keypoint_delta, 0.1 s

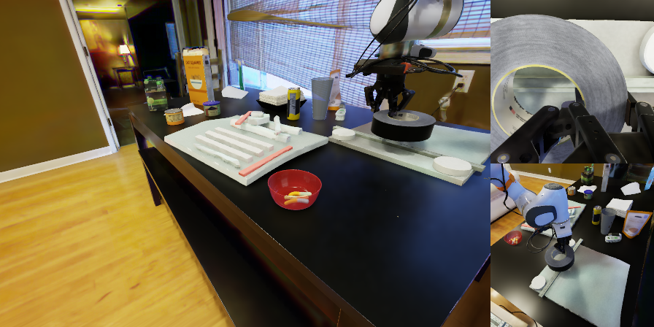R 417 237 726, 1 100 2, -56 -1 83, 38. Camera 337, -3 46 89, 100 6 0

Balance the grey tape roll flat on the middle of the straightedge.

R503521519475499525518500462
